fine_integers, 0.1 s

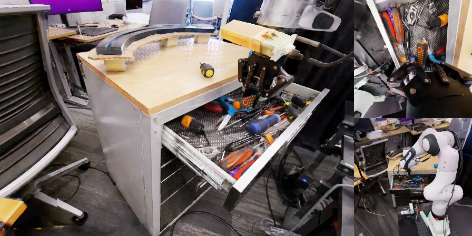R 449 184 -9, 0 -1 -100, 95 -32 0, 28. Camera 341 602 201, 52 -62 -59, -74 -67 6
44875,18425,-854,25496,18246,-24,2763

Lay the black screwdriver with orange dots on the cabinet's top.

45879,17608,569,25448,18397,43,34
